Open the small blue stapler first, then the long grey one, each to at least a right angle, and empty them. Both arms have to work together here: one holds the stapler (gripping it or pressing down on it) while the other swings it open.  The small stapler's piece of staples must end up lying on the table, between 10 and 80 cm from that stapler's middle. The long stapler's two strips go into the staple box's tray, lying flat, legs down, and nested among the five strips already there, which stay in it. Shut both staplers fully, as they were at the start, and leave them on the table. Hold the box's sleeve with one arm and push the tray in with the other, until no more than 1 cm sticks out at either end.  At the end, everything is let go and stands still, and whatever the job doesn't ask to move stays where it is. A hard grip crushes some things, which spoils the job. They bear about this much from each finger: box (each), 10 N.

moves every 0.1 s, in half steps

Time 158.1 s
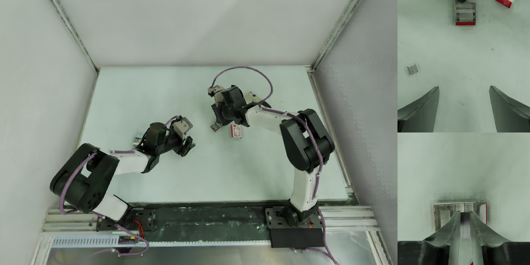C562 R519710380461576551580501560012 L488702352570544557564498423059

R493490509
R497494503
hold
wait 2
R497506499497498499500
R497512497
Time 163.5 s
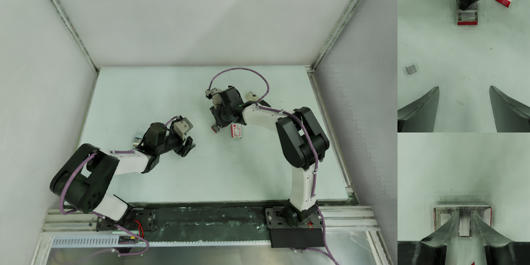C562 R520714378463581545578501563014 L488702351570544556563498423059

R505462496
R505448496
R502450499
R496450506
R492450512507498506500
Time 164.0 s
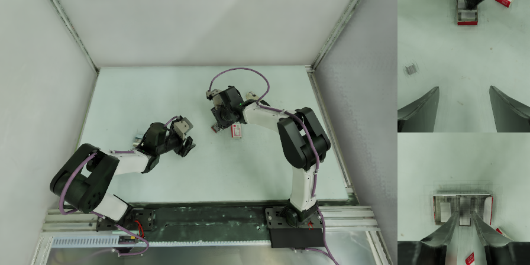C562 R522714375467585541578501562014 L488702351570544556563498423059

R489450516509498507500
R486450519510498509500
R486452519512500508500
R488466514508500508500
R493488505
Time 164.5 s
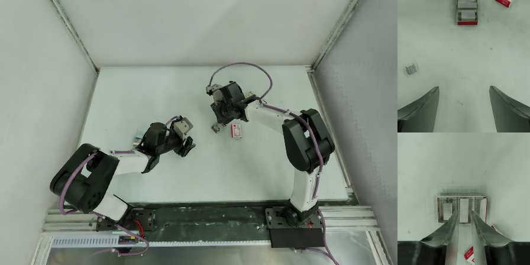C562 R520707378464582545578500562014 L488702351570544556563498423059

R498504501
R497510499
R497510499
R497510499
R499510498
R499510498
R499510498
R499510498
R501510497
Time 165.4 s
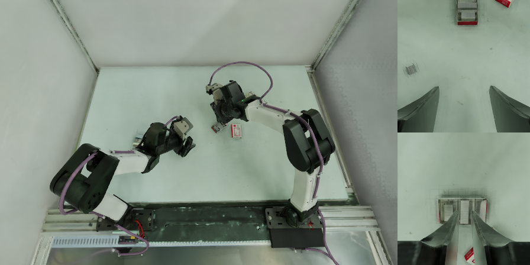C562 R520706378463581545578500563014 L488702351570544556563498423059

R501510497
R501510497
R507502497489510494500
R511490495479522492500
R524484494468532487508
R535478491464540487508
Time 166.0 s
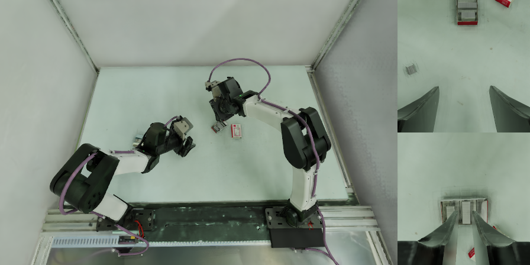C562 R519704379466584542582504557019 L488702351570544556563498423059

R549490483462540484519 L525496518
R561504474462538482514 L550494535
R568512475463538481510 L570494550500498500500
R568514477465536480513 L569510553496494502500
R565510479468534481513 L562522552494492502500
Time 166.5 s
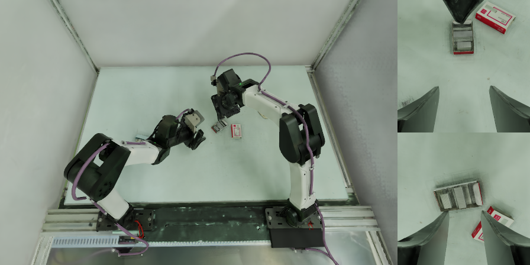C562 R525703378478592531591508541042 L500700359573541555561499421059

R561508480471534482509 L560528553494490502500
R553506481477526486500 L539526540494492502500
R551506482477526486513 L538530538494492502500
R547506484478524485513 L535532535496492502500
R545506487478524485510 L538536538496492502500
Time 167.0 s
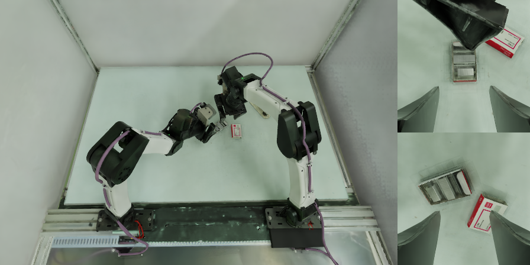C562 R530705376485596522596509528059 L511703367572542556562499421059

R545506487478524485500 L535536531496494502500
R541506484481520486500 L525528526496494502500
R546508485478524485508 L512516519498492501500
R545510483476526484508 L503510512498494501500
R546510485476526484506 L496510506499494503500
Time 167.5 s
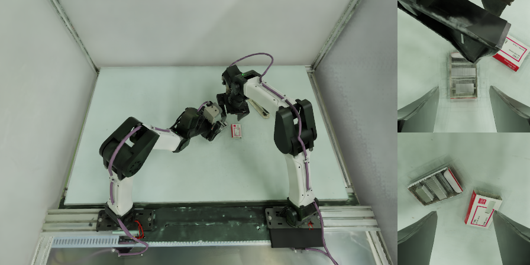C562 R533707376489598514598508517067 L516706370571542556562498422059

R543510484478524484500 L495512504499494503500
R541510480476524484500 L495512504499494503500
R537510480476524484500 L495512504
R536512482476526484500 L495510504
R534512479476524484500 L496508502
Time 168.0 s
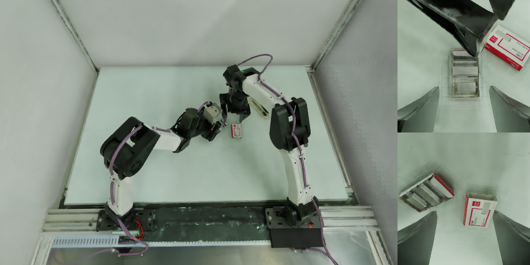C562 R535710376494600506600506505067 L515707371570543557564499423059

R532506479480520485500
R530498478486514487500
R528494479488510488500
R528492484491506489500
R527492486491506489500
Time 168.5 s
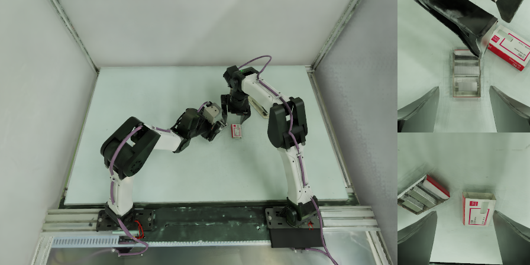C562 R537710375496600501600504500067 L515707371569543558565499424059

R523494488493504490500
R518498490494504492500
R511502491496502495500
R504502494
hold
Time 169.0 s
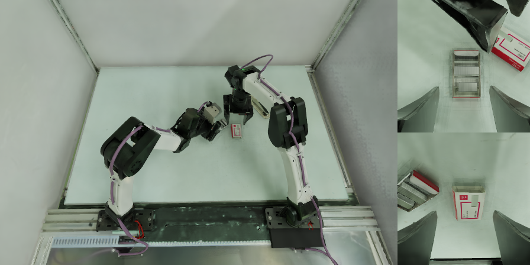C562 R539709374500600499600500497067 L515707371569543558564499424059

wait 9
R501504497 L506508504
R501504497 L513514505498502501500
R501502497 L519520509
L523518514499504498500
L521514513
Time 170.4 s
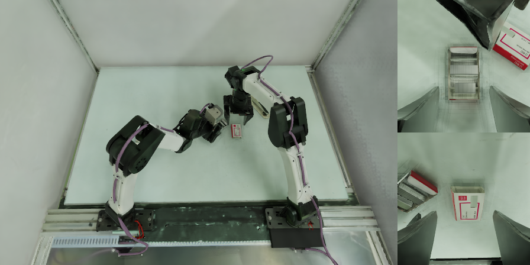C562 R540710373501600498600499497067 L517712371569546556564498423059

L516512513
L513504510
L512494508
L509494505
L506494504
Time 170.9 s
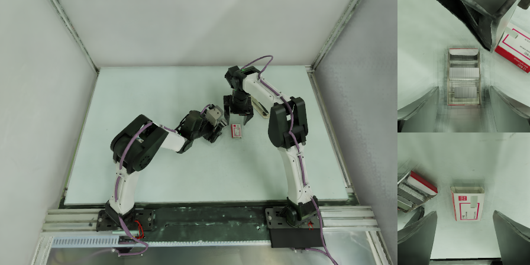C562 R540710373501600498600499497067 L518714372570544556564498423059

L507494506
L506494504
L506494504502502499495
L503496503502502499495
L503496503502500499495
L501498502500500500495
